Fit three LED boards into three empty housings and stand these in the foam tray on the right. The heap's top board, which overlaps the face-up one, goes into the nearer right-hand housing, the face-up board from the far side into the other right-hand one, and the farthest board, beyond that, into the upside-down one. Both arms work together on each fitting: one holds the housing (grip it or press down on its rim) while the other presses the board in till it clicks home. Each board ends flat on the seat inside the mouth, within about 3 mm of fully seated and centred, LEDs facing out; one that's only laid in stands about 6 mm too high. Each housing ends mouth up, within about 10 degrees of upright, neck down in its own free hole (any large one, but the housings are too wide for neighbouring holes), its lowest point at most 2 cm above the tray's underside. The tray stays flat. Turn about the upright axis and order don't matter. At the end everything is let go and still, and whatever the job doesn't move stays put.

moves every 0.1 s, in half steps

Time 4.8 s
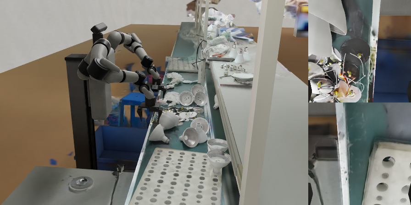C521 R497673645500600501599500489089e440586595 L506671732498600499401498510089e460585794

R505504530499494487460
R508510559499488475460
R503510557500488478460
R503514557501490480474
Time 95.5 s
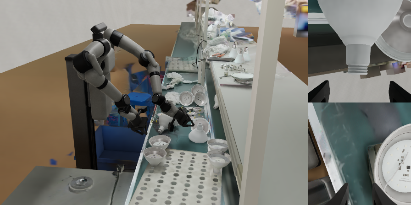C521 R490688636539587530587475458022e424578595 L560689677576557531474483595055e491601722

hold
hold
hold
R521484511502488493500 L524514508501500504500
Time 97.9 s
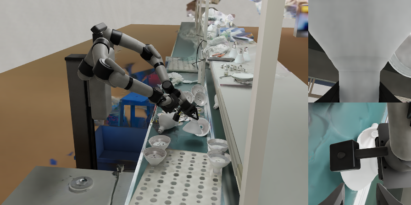C521 R532660660534564569571435526029e446587597 L567683679561579507469516594031e493594737

R529488521502484493500 L497486525465490514490
R531488518503484492500 L493488522465492514490
R530490516503486490500 L489490521465492514490
R525492516502486493500 L487492522465492516490
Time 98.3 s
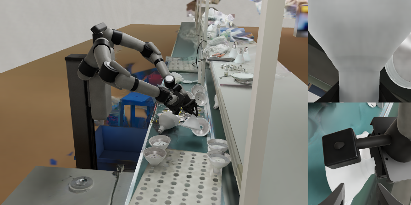C521 R538657663530561574564430532029e452591599 L565680682554583489462536585031e492593749

R524490518502486493500 L487494522463492516490
R527490515502488493500 L491492521463492514490
R524492517502488493500 L488494520463492516490
R523494515502488493500 L488494520463494516490
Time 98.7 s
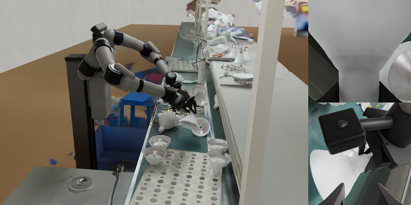C521 R542655666526559577556426537029e457594602 L563678685546583469455552572031e490594759

R522492513502488495500 L488494518463494514490
R522492513500490496500 L488494520463492514490
R520494512500492496500 L488496518463492516490
R518494512502492495500 L488494518463492516490
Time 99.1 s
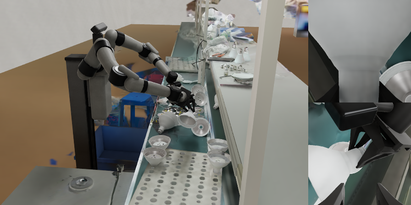C521 R546653669522557579550424541029e462597605 L560677688540577450446564555031e486597767

R519494510502492495500 L487492516463492514490
R517496511500492496500 L487492516463494514490
R515496511500492496500 L489494515463494514490
R514496509501492497500 L491494516463492514490
